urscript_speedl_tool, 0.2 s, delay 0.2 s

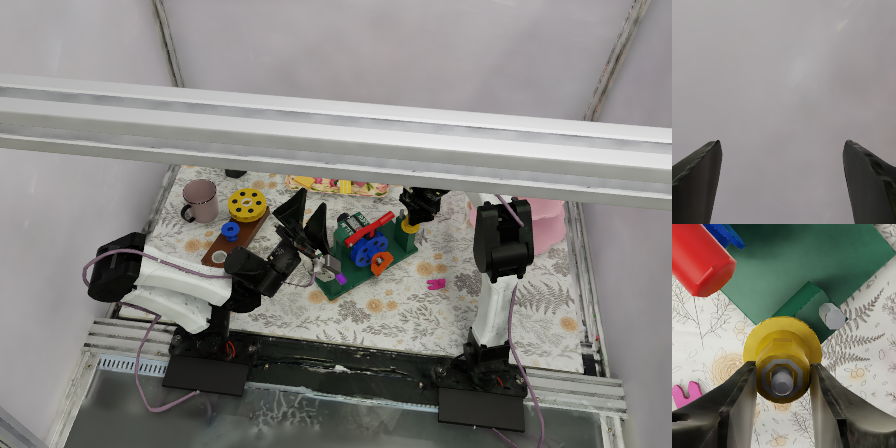R 182 1117 909, -58 81 11, 17 -1 99, 27. L -46 892 759, 63 -52 58, 56 82 12, 62. Camera 1262, 0 78 62, 100 0 0

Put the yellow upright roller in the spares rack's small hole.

speedl(in_tool([0.043, -0.012, -0.068, 0.05, -0.01, 0.05]), a=5) # right
rq_move(255) # right
speedl(in_tool([0.000, 0.000, 0.000, 0.00, 0.00, 0.00]), a=5) # left
rq_move(71) # left
